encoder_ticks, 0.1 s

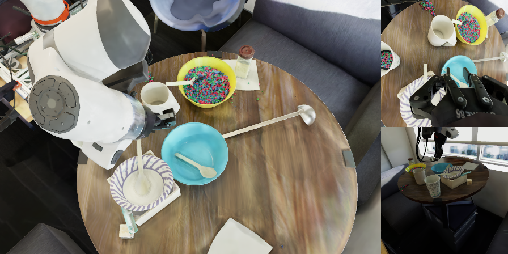R joints -14 23 -5 -88 27 99 11, 627 -98 172, -5 46 -89, 63 70 33, 37. Camera 890 -287 786, -30 34 -89, 75 67 0
1886,2309,1987,1045,2355,3172,2172,37

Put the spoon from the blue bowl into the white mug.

1939,2414,2006,1191,2239,3179,2092,37
